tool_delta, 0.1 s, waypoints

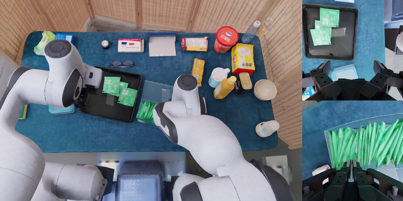R 153 1028 307, 6 100 -1, -93 5 36, 4. L -245 843 318, -3 100 -2, -13 -2 -99, 85. Camera 1143, 2 94 33, 100 -2 0

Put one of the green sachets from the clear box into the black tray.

R500512499497502501516
